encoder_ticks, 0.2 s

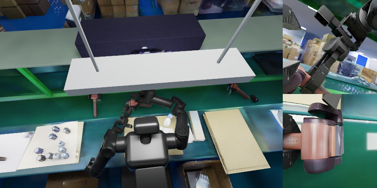R joints -66 -23 69 -101 -10 72 63, 464 40 93, 0 35 -94, 100 0 0, 30. L joints 32 32 -8 -134 -54 -1 8, 402 112 195, 90 -41 16, 2 -33 -94, 67. Camera -192 35 1347, 53 -4 -85, -9 -100 -1
1302,1787,2832,897,1931,2862,2769,30,2415,2417,1960,529,1428,2039,2142,67

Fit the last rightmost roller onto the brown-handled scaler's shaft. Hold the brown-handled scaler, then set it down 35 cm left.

1302,1788,2831,897,1931,2861,2768,0,2415,2417,1961,529,1428,2039,2142,68
